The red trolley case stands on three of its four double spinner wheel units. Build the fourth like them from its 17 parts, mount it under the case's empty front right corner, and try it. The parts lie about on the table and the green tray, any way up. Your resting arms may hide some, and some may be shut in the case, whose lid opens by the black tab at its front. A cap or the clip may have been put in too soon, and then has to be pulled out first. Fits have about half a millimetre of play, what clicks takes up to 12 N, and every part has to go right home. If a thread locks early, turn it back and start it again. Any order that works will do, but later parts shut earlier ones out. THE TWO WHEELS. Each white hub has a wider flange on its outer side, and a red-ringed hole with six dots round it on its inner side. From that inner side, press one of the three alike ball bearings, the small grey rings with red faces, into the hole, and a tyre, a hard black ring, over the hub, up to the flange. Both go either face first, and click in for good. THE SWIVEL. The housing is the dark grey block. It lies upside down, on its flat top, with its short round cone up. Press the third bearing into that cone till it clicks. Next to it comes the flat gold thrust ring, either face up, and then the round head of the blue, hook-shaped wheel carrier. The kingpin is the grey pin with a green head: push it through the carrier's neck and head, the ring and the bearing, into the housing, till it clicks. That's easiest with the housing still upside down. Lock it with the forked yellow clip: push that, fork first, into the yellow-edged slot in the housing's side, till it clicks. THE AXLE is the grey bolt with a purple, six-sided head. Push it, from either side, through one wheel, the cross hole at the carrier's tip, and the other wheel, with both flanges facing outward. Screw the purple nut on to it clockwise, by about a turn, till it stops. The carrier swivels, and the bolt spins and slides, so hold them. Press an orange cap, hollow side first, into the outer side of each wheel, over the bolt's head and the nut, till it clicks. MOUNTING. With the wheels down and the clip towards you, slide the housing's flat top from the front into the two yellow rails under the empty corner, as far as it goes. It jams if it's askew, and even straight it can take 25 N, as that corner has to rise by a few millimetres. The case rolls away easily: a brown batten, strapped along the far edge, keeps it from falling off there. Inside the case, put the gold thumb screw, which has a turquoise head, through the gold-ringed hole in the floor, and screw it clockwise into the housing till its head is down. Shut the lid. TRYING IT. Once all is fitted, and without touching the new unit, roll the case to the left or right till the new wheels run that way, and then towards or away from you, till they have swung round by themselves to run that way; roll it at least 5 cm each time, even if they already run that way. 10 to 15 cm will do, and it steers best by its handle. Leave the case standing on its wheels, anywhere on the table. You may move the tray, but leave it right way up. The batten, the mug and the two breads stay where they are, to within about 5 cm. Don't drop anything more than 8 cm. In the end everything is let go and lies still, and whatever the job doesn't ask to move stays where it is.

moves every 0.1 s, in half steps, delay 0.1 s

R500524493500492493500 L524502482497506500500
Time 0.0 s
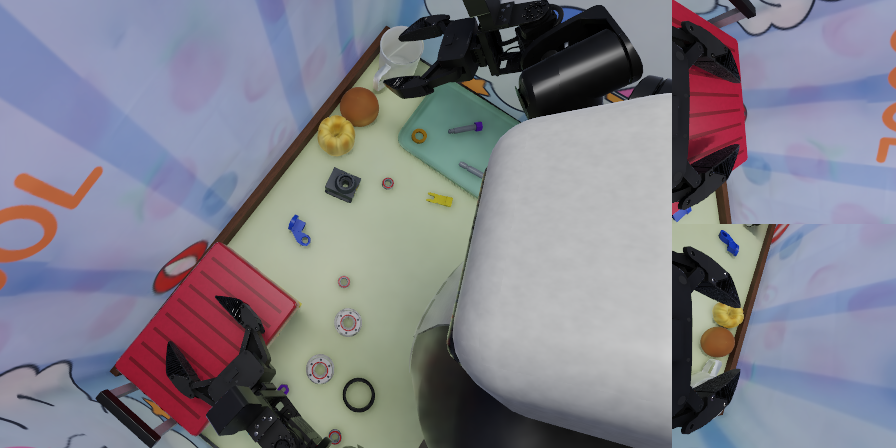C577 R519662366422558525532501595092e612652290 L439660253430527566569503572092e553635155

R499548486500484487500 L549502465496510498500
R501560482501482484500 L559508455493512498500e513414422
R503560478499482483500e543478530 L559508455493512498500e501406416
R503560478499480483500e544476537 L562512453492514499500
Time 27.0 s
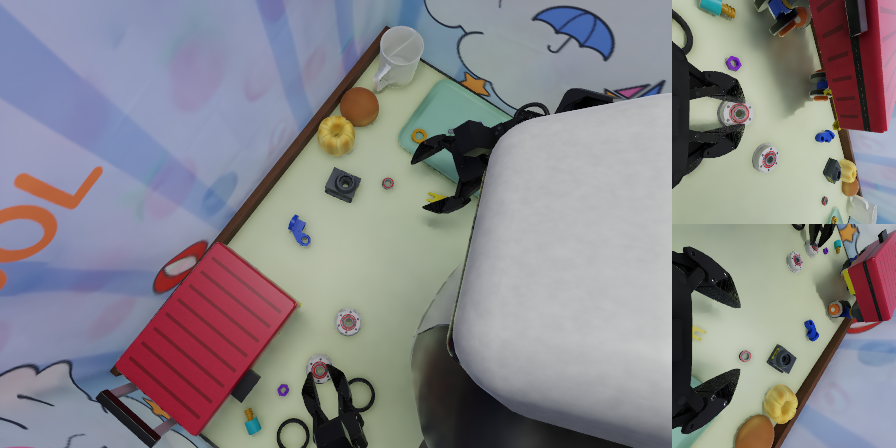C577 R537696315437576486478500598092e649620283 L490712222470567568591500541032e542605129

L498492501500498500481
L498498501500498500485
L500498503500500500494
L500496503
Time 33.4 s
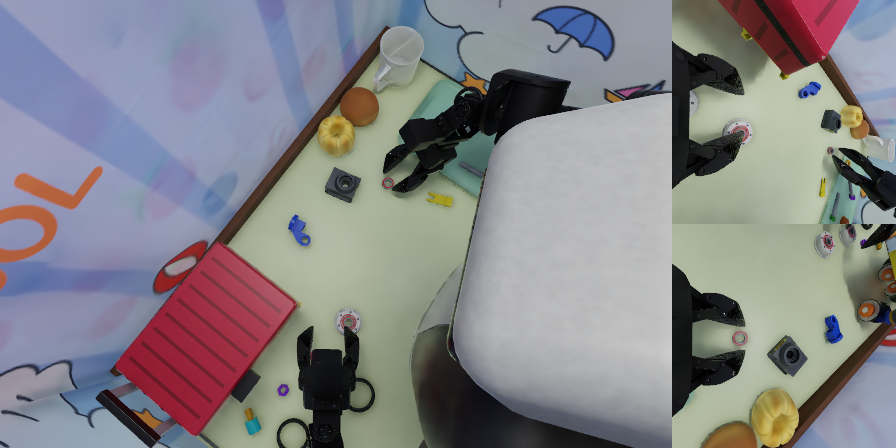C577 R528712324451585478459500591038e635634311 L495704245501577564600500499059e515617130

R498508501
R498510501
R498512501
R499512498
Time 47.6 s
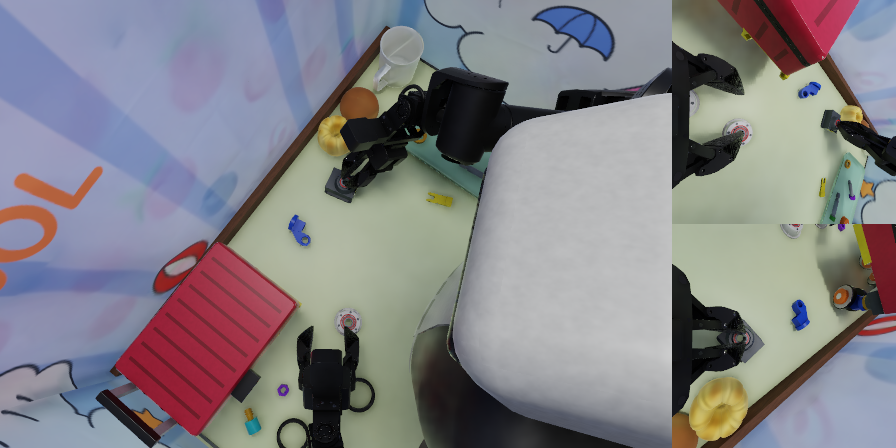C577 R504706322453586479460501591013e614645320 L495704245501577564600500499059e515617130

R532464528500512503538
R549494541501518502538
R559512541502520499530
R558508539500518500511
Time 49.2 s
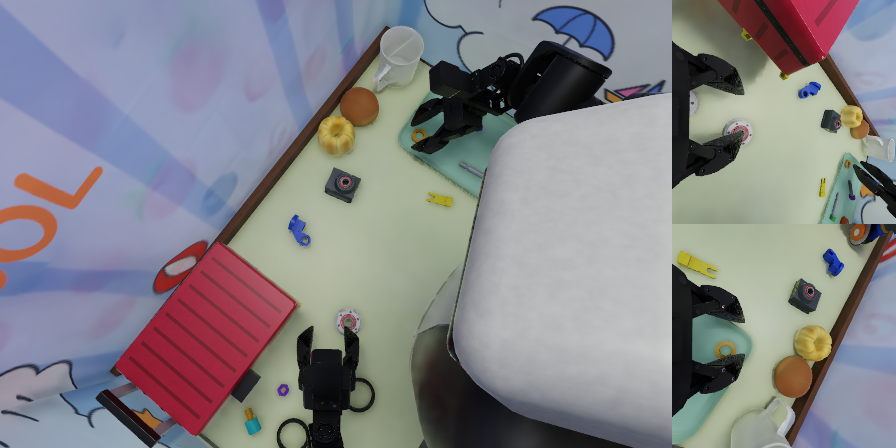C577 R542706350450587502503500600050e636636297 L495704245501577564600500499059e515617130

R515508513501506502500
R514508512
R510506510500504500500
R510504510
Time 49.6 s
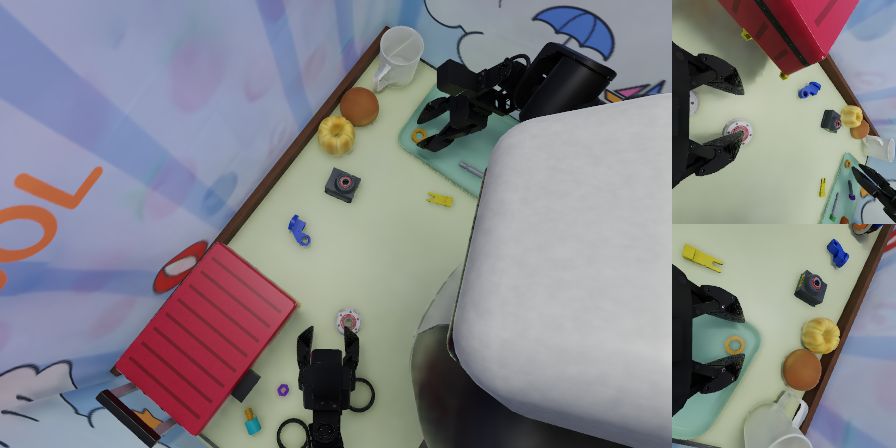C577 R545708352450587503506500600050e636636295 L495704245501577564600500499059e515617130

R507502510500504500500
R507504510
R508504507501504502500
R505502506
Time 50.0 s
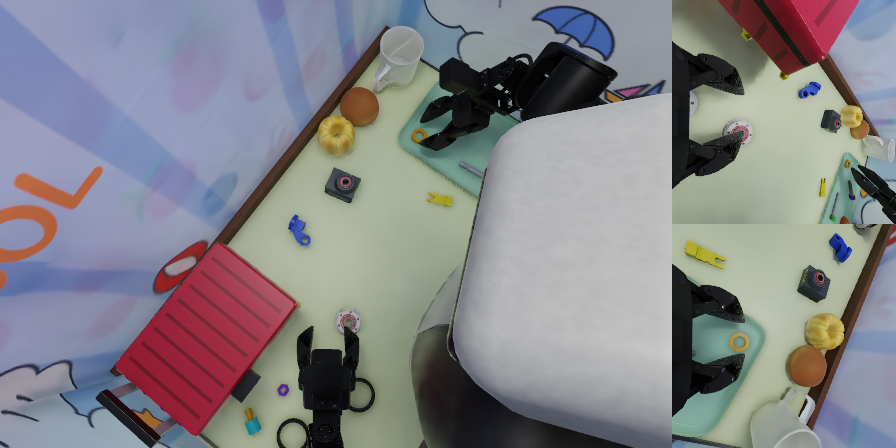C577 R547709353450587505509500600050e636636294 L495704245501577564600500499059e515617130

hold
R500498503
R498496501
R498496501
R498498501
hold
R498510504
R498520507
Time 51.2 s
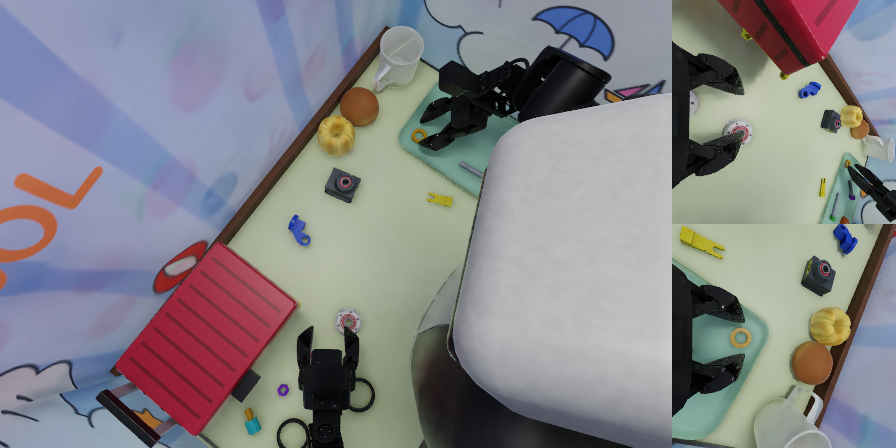C577 R547714355450587505509500600050e635637294 L495704245501577564600500499059e515617130

R499510498
R499512498
R499512498
R499512498
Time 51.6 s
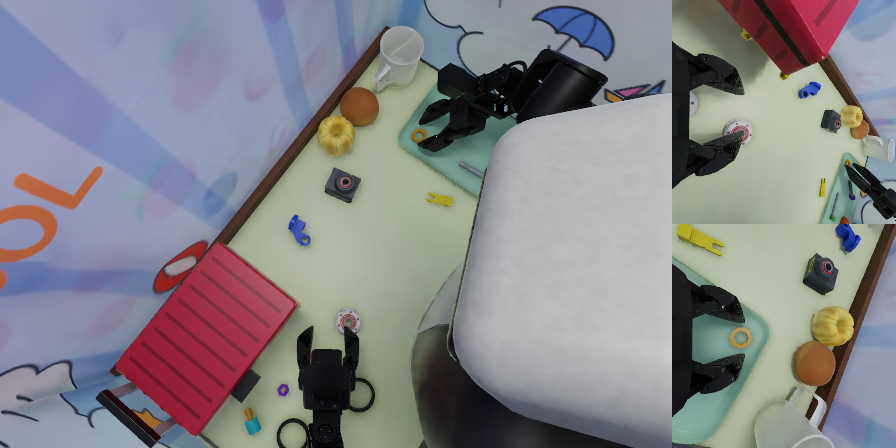C577 R547716355450587505509499600050e635637294 L495704245501577564600500499059e515617130

R499508498
R497504500500500500471
R497500500500500500471
R499500498500500500477
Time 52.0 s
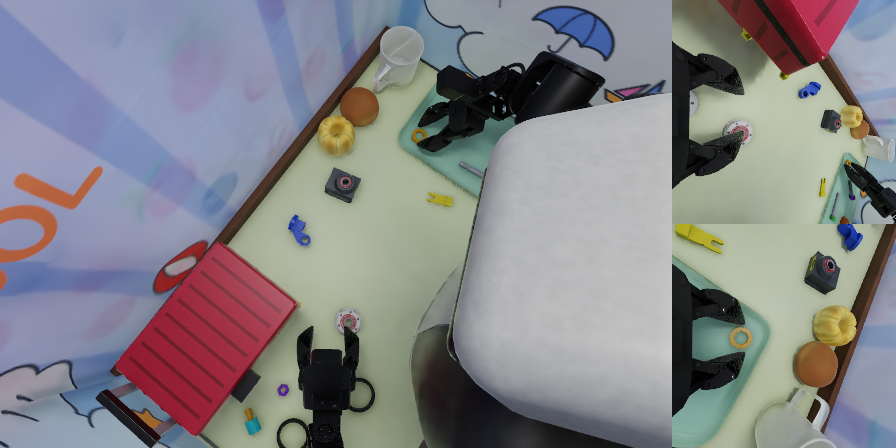C577 R547717355450587505510500600035e635638294 L495704245501577564600500499059e515617130

R499500498500500500486
R499500498500500500486
R500500500500500500486
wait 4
R491454494
R482406486498498501490
R457412477502490506490
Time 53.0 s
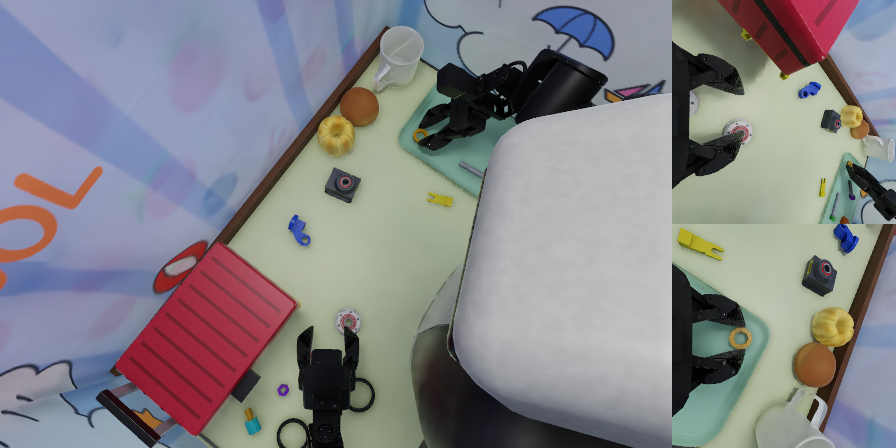C577 R545709353450587504510501600035e635638295 L495704245501577564600500499059e515617130

R447452467504488505490
R442472457500490503490
R459480473500494503490
R458490474501492504490
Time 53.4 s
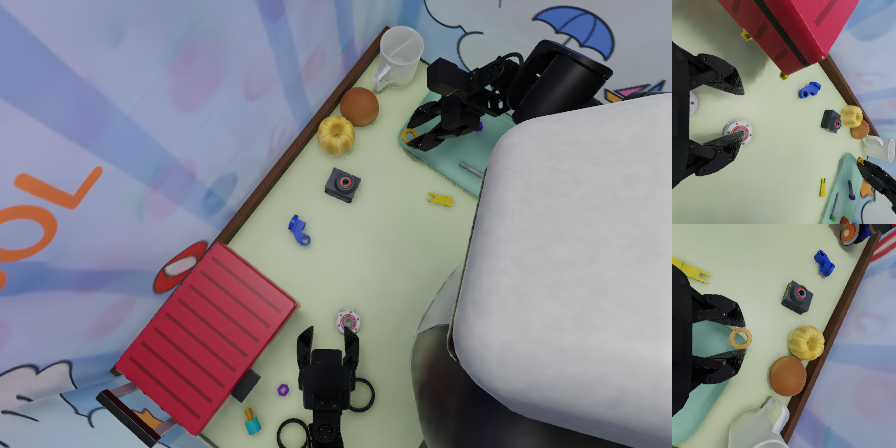C577 R536701346448585501504501600035e633638298 L495704245501577564600500499059e515617130

R450500465501490504490
R436498453501488504490
R456498468500492503490
R453496468501492504490
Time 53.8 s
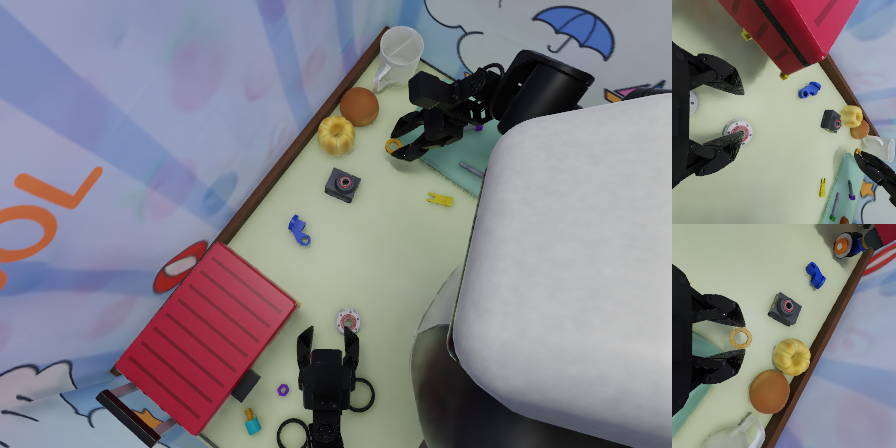C577 R526701339446584498498500600035e630641301 L495704245501577564600500499059e515617130

R446498463501490504490
R438498452499488506490
R456498468500492503490
R458500469500492503490
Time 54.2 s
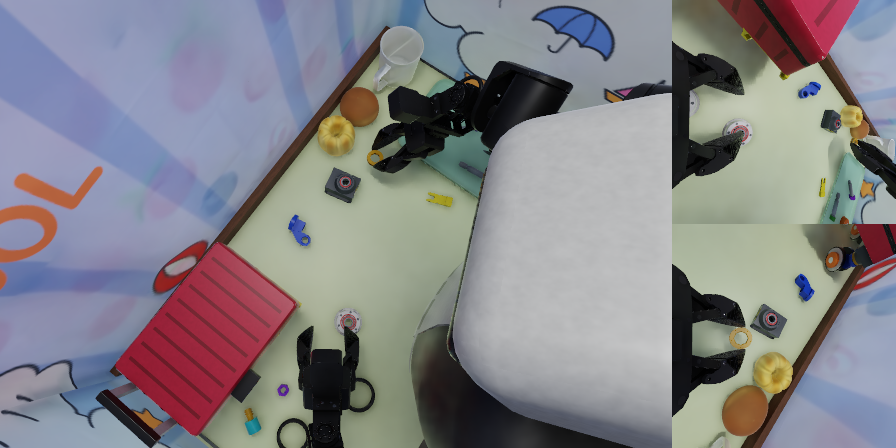C577 R517701332444583495492501600035e625644303 L495704245501577564600500499059e515617130

R454500470500492503490
R454500467500492503490
R462498474501492502490
R470498478501494502490
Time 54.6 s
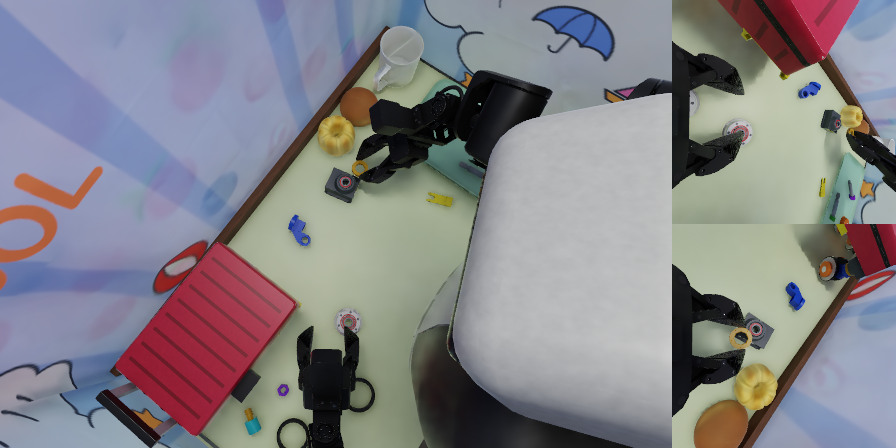C577 R508701326443582492487500599035e620647305 L495704245501577564600500499059e515617130

R481500489e488508497
R488506491
R490512490498498501490
R488512491
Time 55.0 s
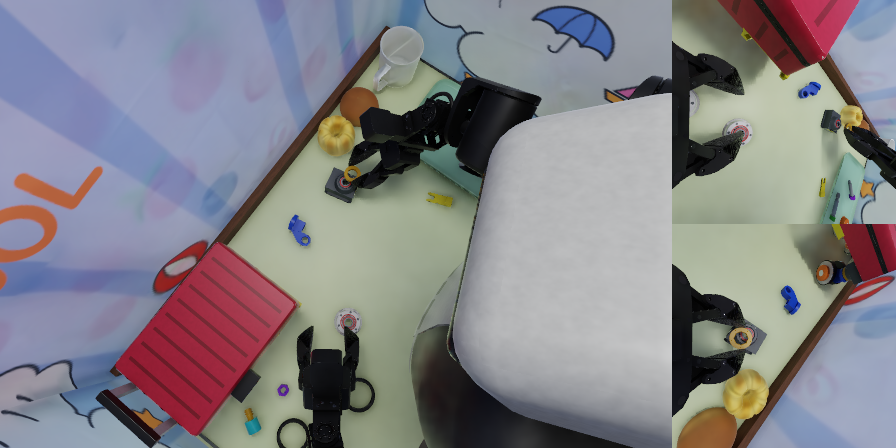C577 R505702324442581492485500599035e617648305 L495704245501577564600500499059e515617130

R492510493
R490506493501498502490
R491506494
R494508495
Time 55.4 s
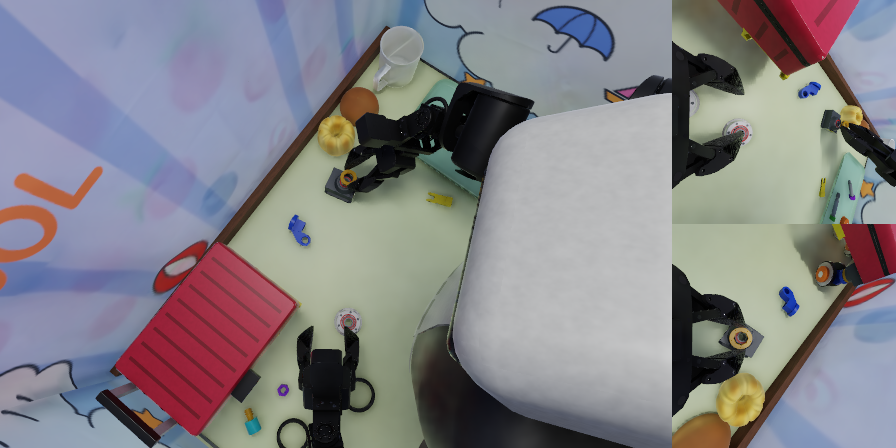C577 R504704323442581491484499599035e616649305 L495704245501577564600500499059e515617130

R494508495
R496506498
hold
hold
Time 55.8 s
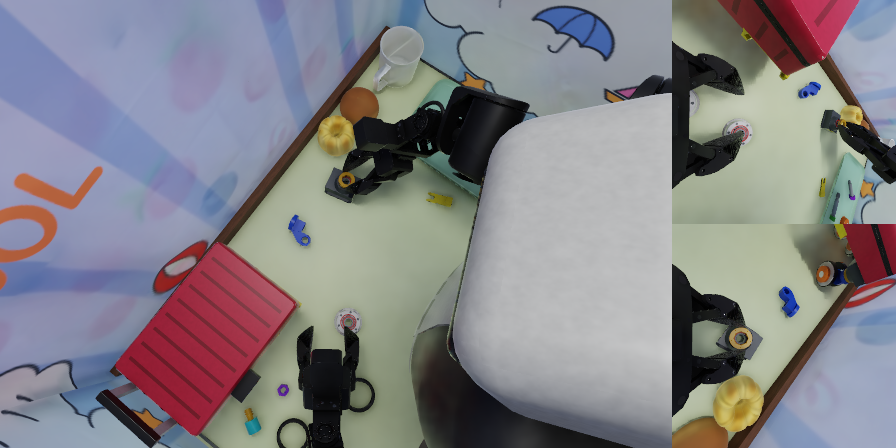C577 R503705322442581491484499599035e616649304 L495704245501577564600500499059e515617130

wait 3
R500504500
R500508500
R502508499
R502506499
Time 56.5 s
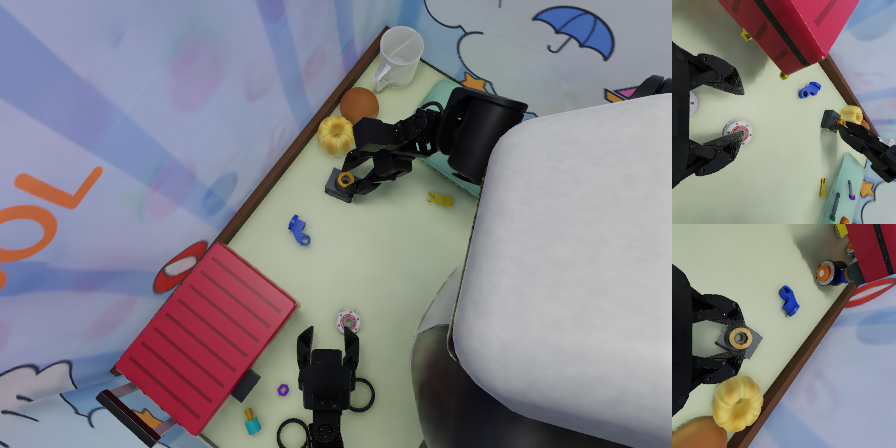C577 R503706322442581491484499599035e616649304 L495704245501577564600500499059e515617130

R502504499
R502504499
R502504499
R502506499
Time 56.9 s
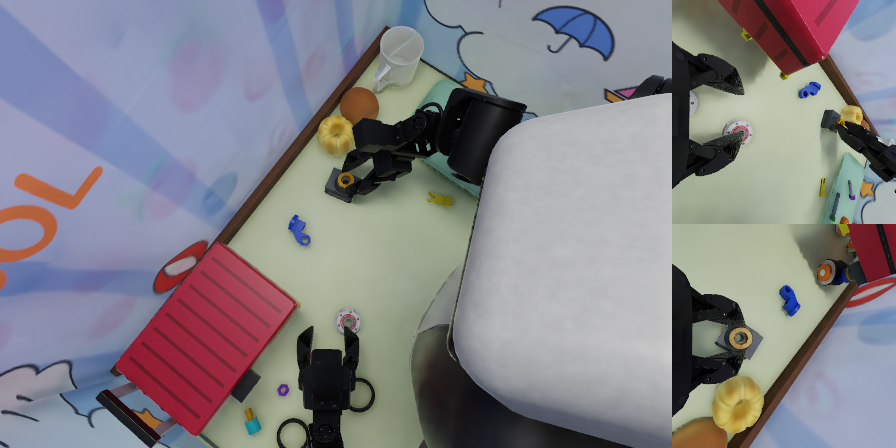C577 R503706322442581491484499599035e616649304 L495704245501577564600500499059e515617130

R499506498
R499504498
hold
hold
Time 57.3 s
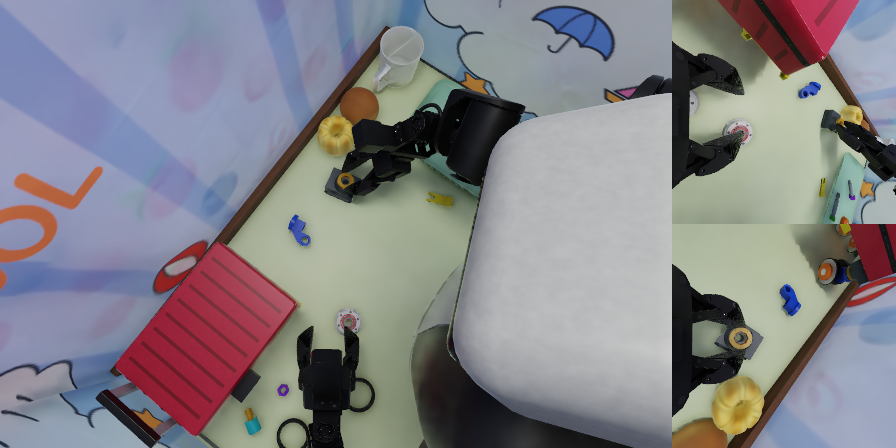C577 R502707322442581491484499599035e615649304 L495704245501577564600500499059e515617130

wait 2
R499502498498498501514
R499502498498498501512
R503502500499500498510
hold
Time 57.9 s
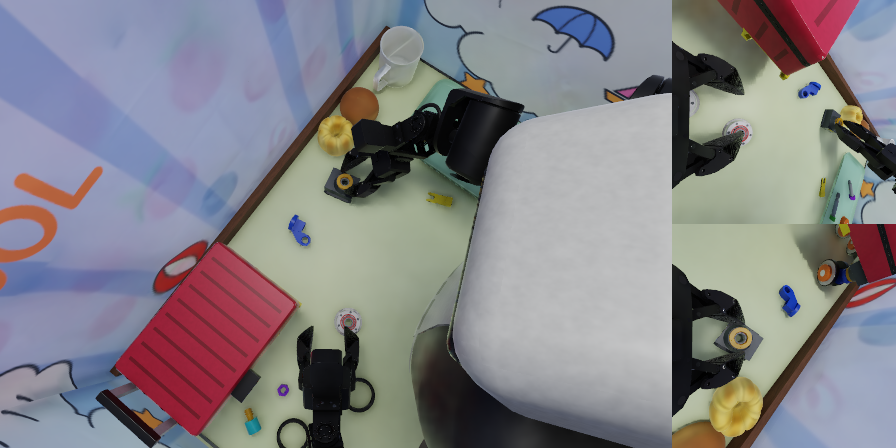C577 R503707322442581490484500599046e615649304 L495704245501577564600500499059e515617130

R498496501
hold
hold
R494472495501502504500
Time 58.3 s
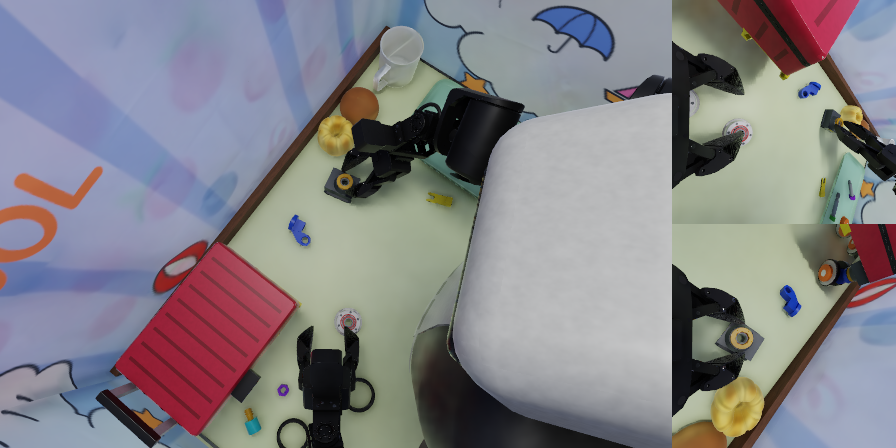C577 R502707322442581490483500599046e616649303 L495704245501577564600500499059e515617130

R487444490500504510500
R470456478499508521493
R460482468498512530493
R464504457495514529494
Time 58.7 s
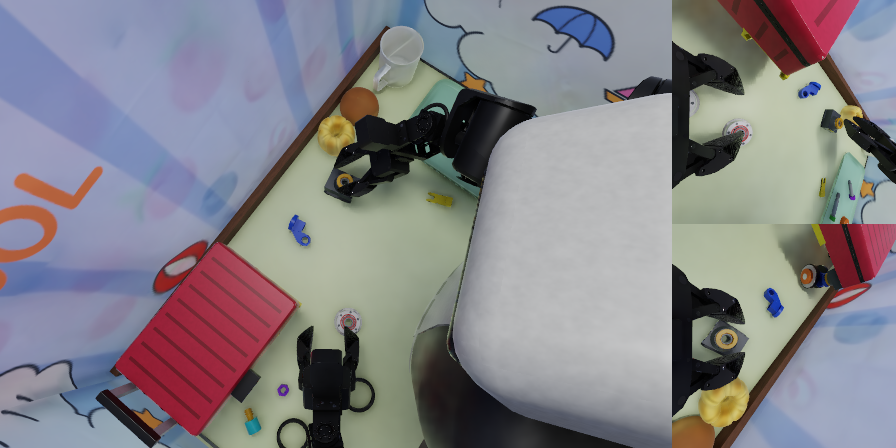C577 R495698319430571494488497599042e617649296 L495704245501577564600500499059e515617130

R468508459493516528500
R467510457495516529500e524484449
R466510458495516529500e522484470
R472518451498516524500
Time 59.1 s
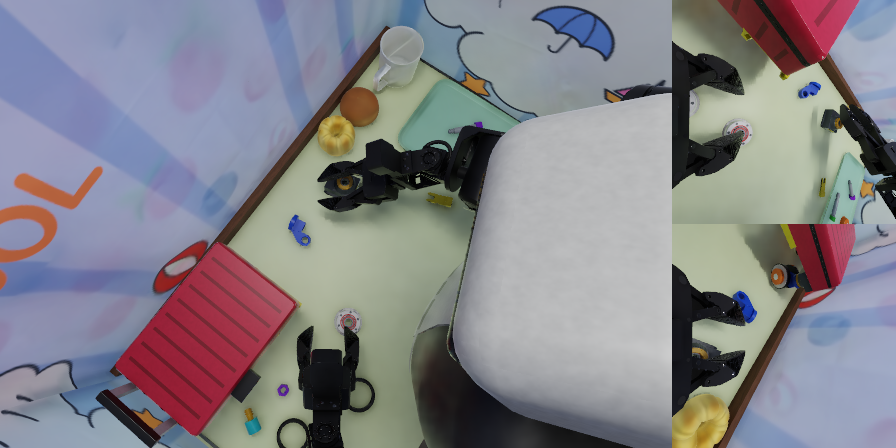C577 R487697312415552502500497600039e620647282 L495704245501577564600500499059e515617130

R471518446503520523500
R478526439505524519500e499494466
R485532441505526514500e494498479
R493524455504512505500
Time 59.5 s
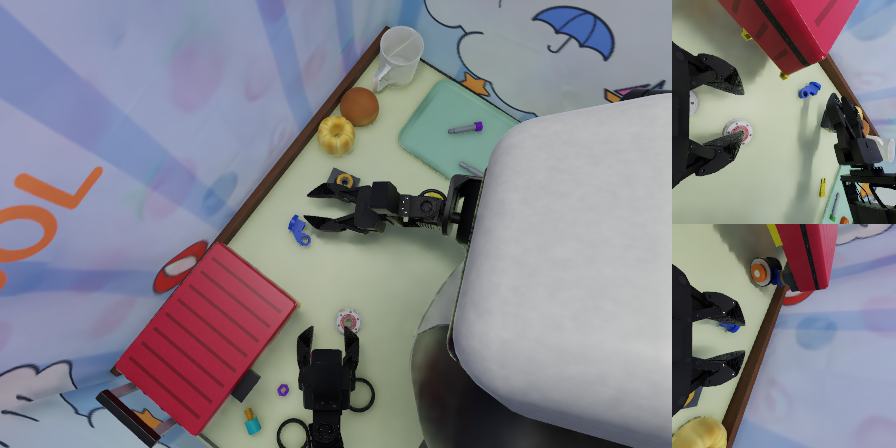C577 R481700303410538520519493598039e621646275 L495704245501577564600500499059e515617130

R495520461504512502500
R494514472508520504500e485508497
R496522458507518502500e484510505
R495514471504506502500
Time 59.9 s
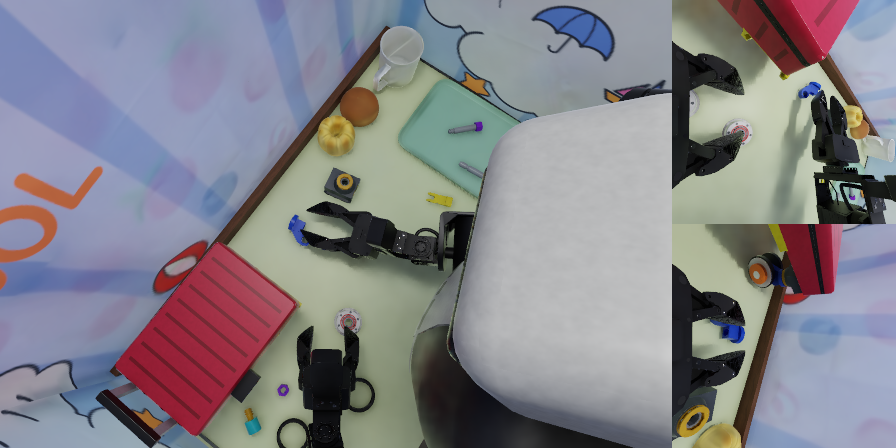C577 R481703297412535533531489594039e618646273 L495704245501577564600500499059e515617130

R496510478503506500500
R496508485504510502500e487510515
R496510478504508502500e485514527
R497510482504504499500
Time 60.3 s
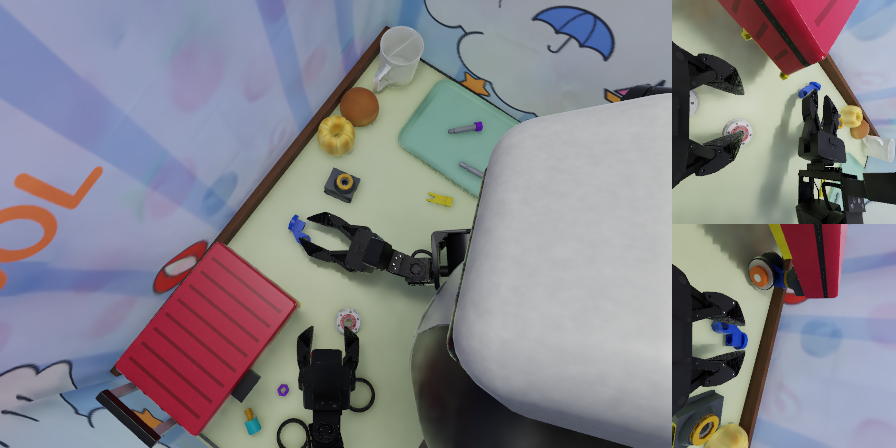C577 R480704295414533538536487592039e616648274 L495704245501577564600500499059e515617130

R497506482503506500500
R497506487501506502500e486510521
R497508487501506502500e484514532
R496506488506504501500
